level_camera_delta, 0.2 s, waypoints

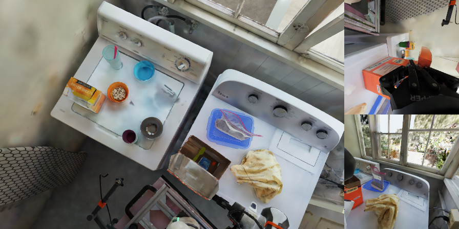R 161 1166 -127, -78 33 52, -27 -94 20, 0. Camera 1375, 0 98 20, 100 0 0

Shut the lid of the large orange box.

R508431512502500499500
